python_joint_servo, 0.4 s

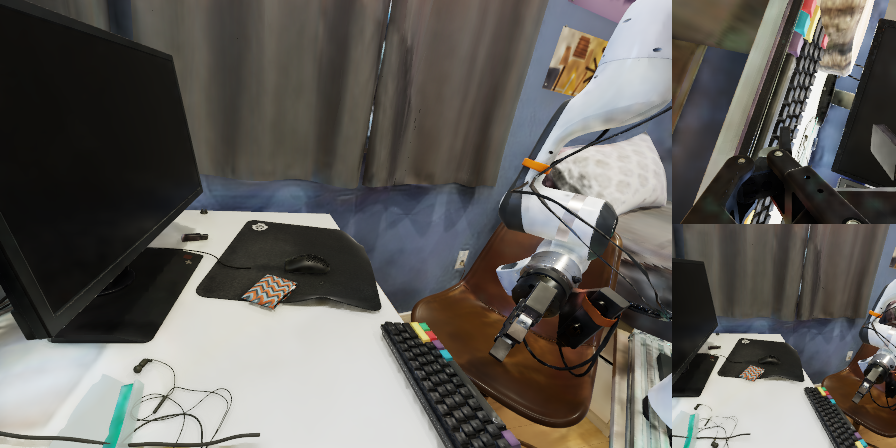R joints -38 22 13 -160 67 115 -102, 246 121 87, 5 94 -33, -18 33 92, 62. Camera 214 593 398, 62 -70 -36, -71 -69 12
arm.servo_j([-0.662, 0.390, 0.231, -2.800, 1.178, 2.004, -1.787])
arm.gripper.move(0.062)

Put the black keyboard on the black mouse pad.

arm.servo_j([-0.765, 0.931, 0.165, -2.519, 1.157, 1.869, -1.795])
